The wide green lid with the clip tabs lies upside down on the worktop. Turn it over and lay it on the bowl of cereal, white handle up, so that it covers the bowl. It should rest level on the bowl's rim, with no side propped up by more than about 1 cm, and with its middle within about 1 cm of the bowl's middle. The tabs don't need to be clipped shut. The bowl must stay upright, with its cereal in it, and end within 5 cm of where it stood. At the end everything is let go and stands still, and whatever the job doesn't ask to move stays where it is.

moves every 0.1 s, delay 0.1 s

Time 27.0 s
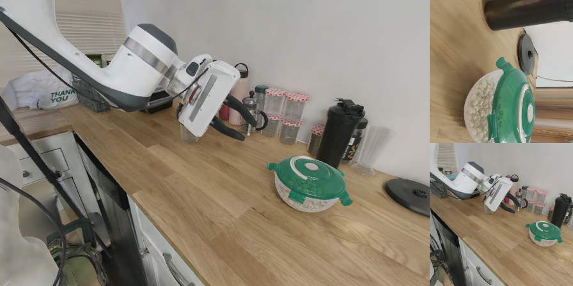C529 R525554365582548468544412481043e412469297

R498504501499498503500
R498504500499498503500
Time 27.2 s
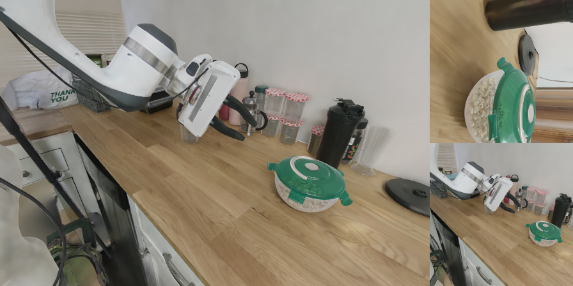C529 R525554365581549468545413482043e412469297

R498503499
R499502499
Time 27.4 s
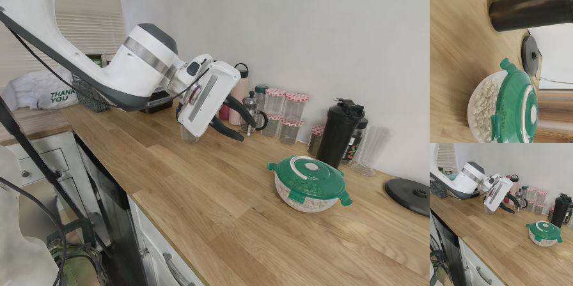C529 R525554365581550469547413483043e412468297

hold
hold
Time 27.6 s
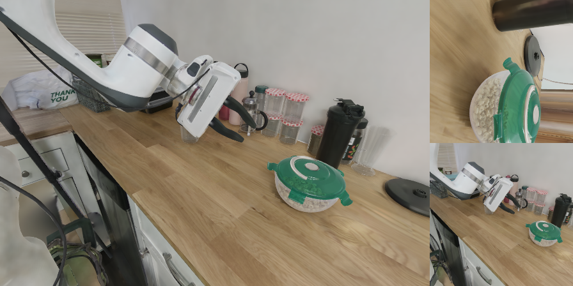C529 R525555365581550469547414483043e412468297

hold
hold
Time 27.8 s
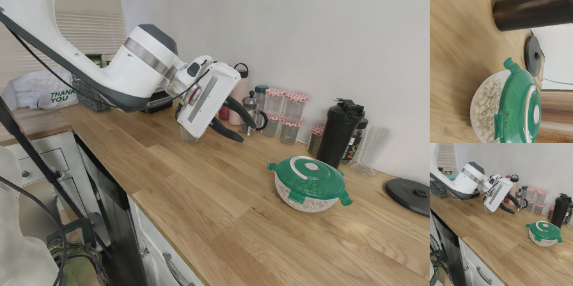C529 R525555365581550469547414483043e412468297

hold
hold
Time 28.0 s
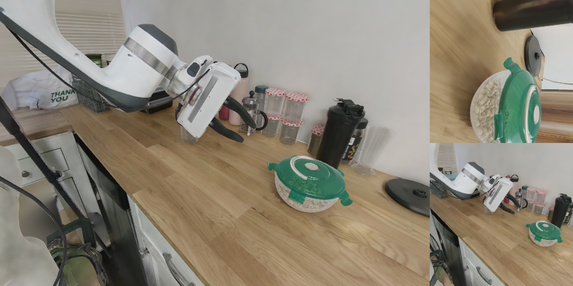C529 R525555365581550469547414483043e412468297

hold
hold
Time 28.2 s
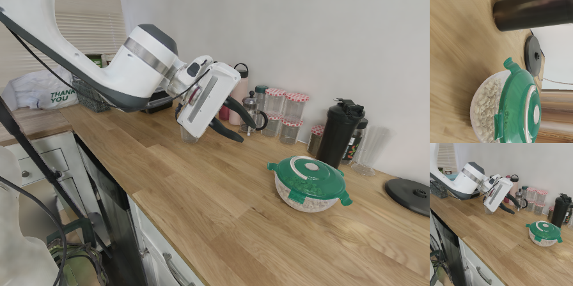C529 R525555365581550469547414483043e412468297

hold
hold
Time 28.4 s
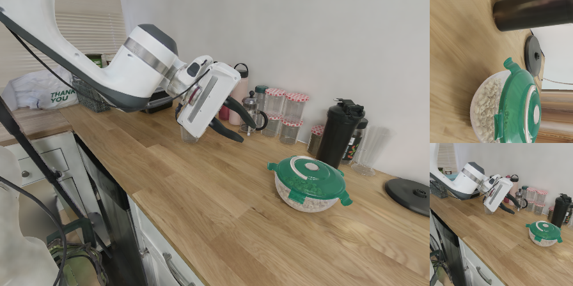C529 R525555365581550469547414483043e412468297

hold
hold
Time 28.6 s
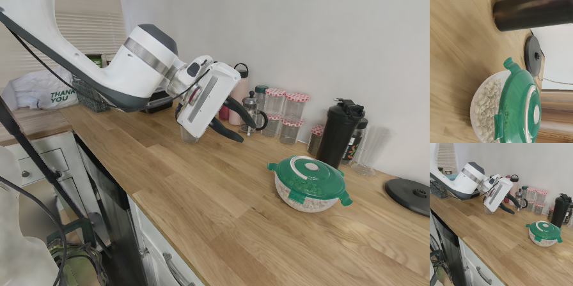C529 R525555365581550469547414483043e412468297

hold
hold
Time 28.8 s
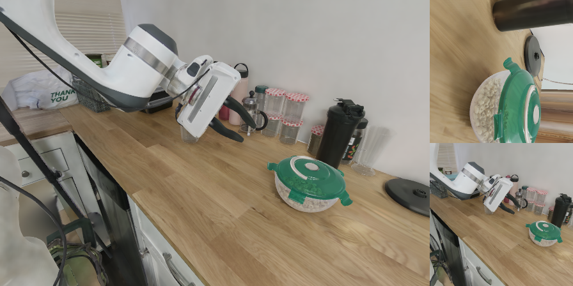C529 R525555365581550469547413483043e412468297

done
